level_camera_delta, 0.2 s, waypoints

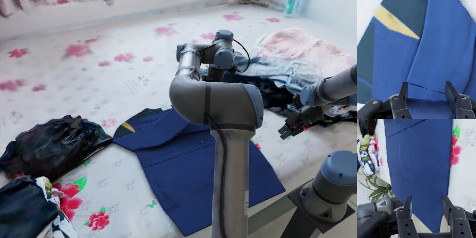R 428 756 770, -78 51 -36, 47 86 21, 43. L 154 752 1019, -11 99 -5, 58 2 -82, 51. Camera 866, 0 66 75, 100 0 0

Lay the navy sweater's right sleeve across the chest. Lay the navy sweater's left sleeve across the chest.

R500500500500500500499 L504517503501500499460
